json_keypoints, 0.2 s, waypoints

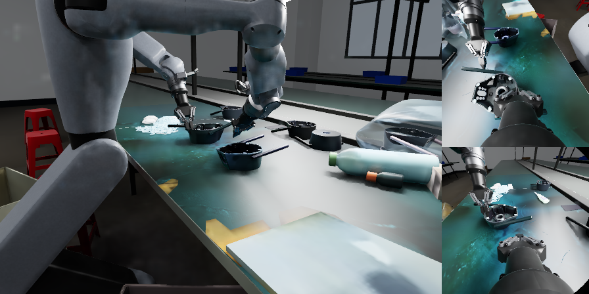R 520 88 37, 6 74 -67, 100 -9 0, 0. L 384 193 38, 2 -54 -84, -99 10 -9, 7. Camera -115 -945 343, 47 84 -28, 87 -49 0
{"right": {"points": [511.8, -1.0, 116.6, 509.7, 89.1, 36.7, 529.6, 87.3, 36.7]}, "left": {"points": [381.4, 256.8, 139.6, 370.8, 193.8, 37.1, 397.4, 191.2, 39.5]}}

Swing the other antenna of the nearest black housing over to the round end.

{"right": {"points": [511.8, -0.5, 116.0, 509.8, 89.4, 35.9, 529.7, 87.6, 35.9]}, "left": {"points": [383.4, 256.7, 140.9, 376.2, 193.4, 38.7, 396.0, 191.5, 40.4]}}
